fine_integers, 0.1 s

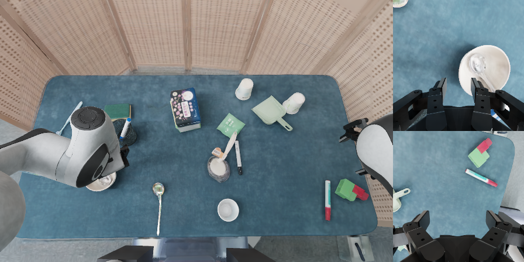R 386 -448 291, -4 -6 -100, -97 -24 6, 85. L 388 280 110, -10 18 -98, -49 84 21, 38. Camera 230 -18 856, 36 0 -93, 2 -100 1
38611,-44781,29065,24136,-18942,50,8487,38804,28008,10956,8056,-29710,-3170,3798

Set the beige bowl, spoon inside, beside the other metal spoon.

41561,-49474,28078,22673,-21735,-14,8479,38600,28191,10774,8130,-29667,-3150,3796
